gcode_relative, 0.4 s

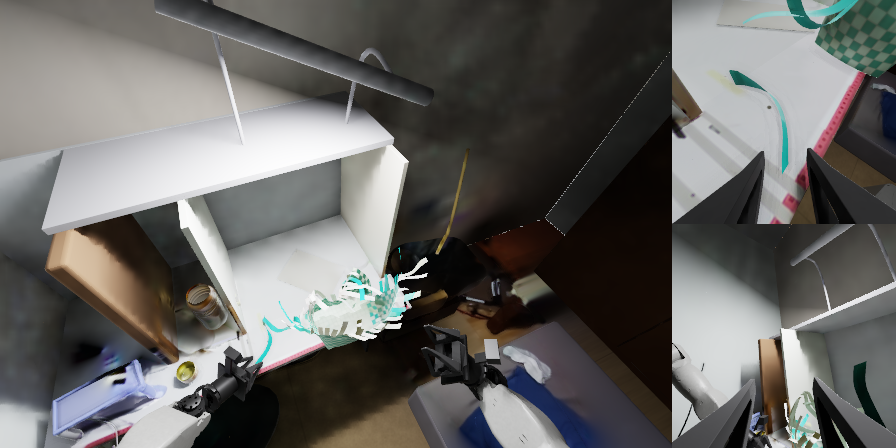R 399 -139 314, 28 74 62, 96 -27 -11, 49. L 448 297 26, 70 -51 -50, -52 -84 13, 37. Base. Camera 155 61 958, 67 -1 -74, -2 -100 0

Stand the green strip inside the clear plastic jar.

T1 G91 G1 X0.0 Y0.0 Z0.0 A0.0 B0.0 C0.0 S49.3
T2 G91 G1 X1.5 Y0.7 Z-8.0 A-0.2 B-0.6 C-0.9 S38.1
